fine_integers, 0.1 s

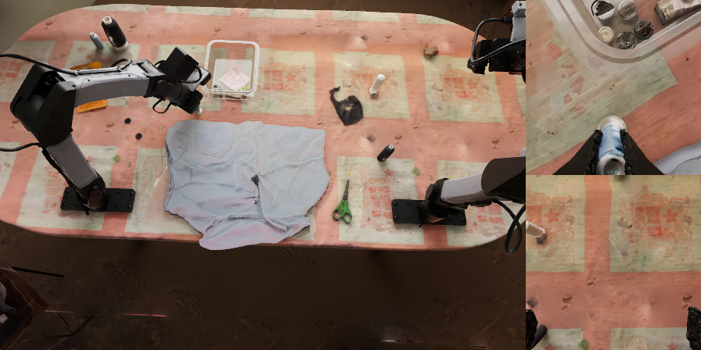R 275 -514 306, 47 -1 -88, -1 -100 1, 94. L 305 216 50, 33 -23 -92, -55 -83 1, 14. Camera -266 -6 962, 35 1 -94, 4 -100 0
27542,-51355,30569,30386,-125,7592,9400,30523,21635,4953,28352,-8519,5894,1359

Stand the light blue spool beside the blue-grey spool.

27524,-51348,30574,30387,-118,7590,9400,30722,22424,7830,28443,-8321,5896,944
